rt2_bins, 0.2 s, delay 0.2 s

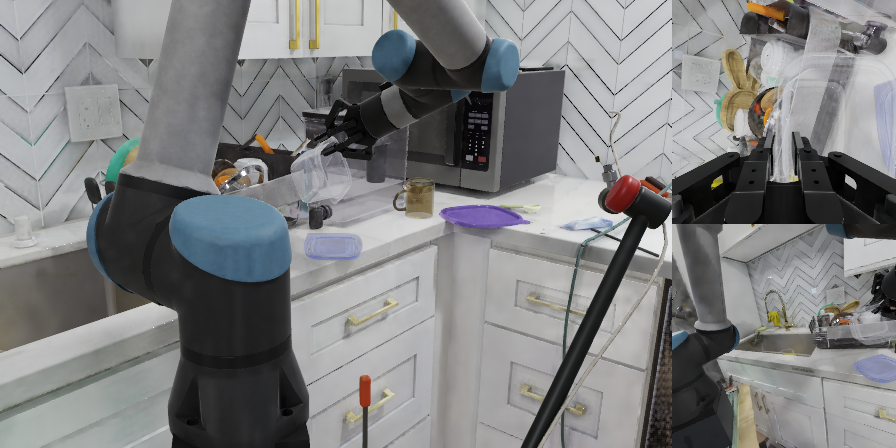R 594 -192 218, 55 70 -47, -12 -49 -87, 14. Camera -628 5 410, 95 -17 -27, -17 -98 0

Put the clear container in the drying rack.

0 132 147 152 119 121 116 255
